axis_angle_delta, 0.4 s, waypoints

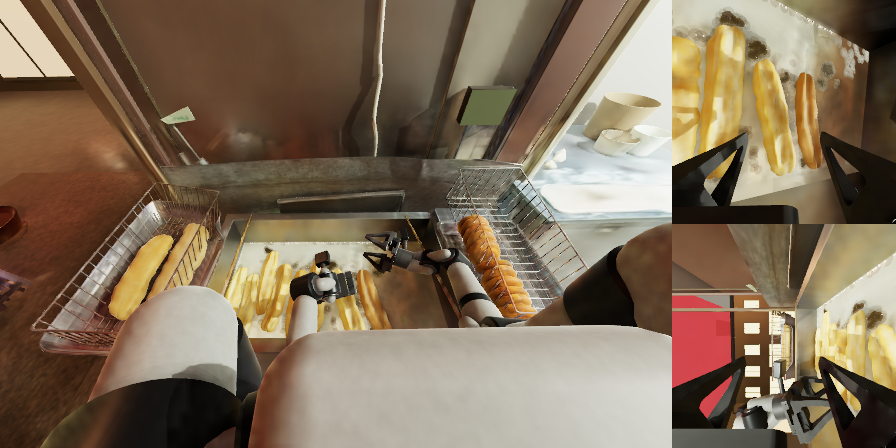R 520 -35 245, 44 90 0, -1 1 -100, 90. L 430 61 144, 44 -29 -85, 8 -93 36, 88. Base. Camera 63 63 841, 68 0 -73, -1 -100 -2

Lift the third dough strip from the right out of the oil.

right position: -0.1 -0.1 -0.1; rotation: -0.82 0.42 0.39 0.3; gripper: 9.0
left position: -0.3 -0.4 -0.7; rotation: 0.34 -0.47 0.81 1.1; gripper: 8.3
